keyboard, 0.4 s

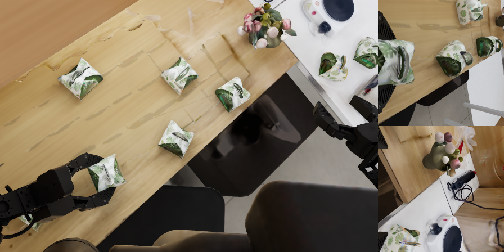R 567 711 231, -19 57 80, 98 3 21, 108. L 23 782 35, 69 65 32, 42 0 -91, 57. Camera 841, 26 95 19, 96 -27 0

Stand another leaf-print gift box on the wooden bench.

L> a32 f2 w26 q15 x5
